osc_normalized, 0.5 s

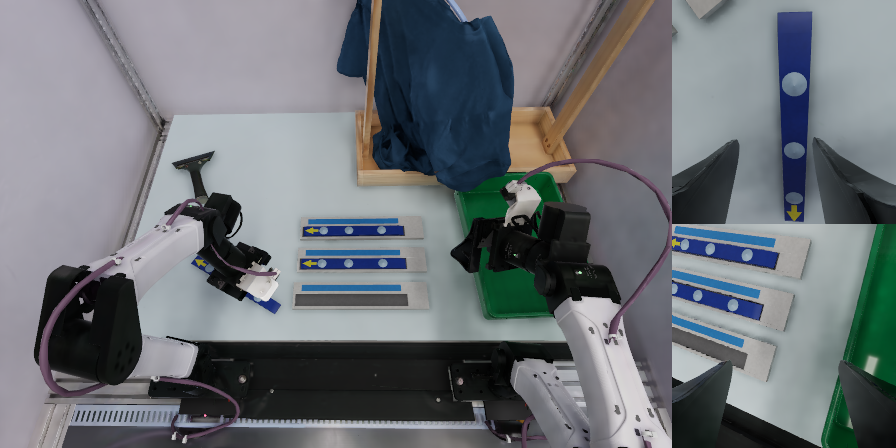R 226 -247 171, 69 40 -60, 28 -91 -29, 88. L 207 230 59, -11 -36 -93, -86 50 -10, 57. Camera -126 11 858, 51 2 -86, 1 -100 -2

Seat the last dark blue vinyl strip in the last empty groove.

[0.000, 0.000, 0.000, 0.000, 0.000, 0.000, -1.00, -0.006, 0.006, -0.037, 0.013, 0.014, 0.001, -0.32]
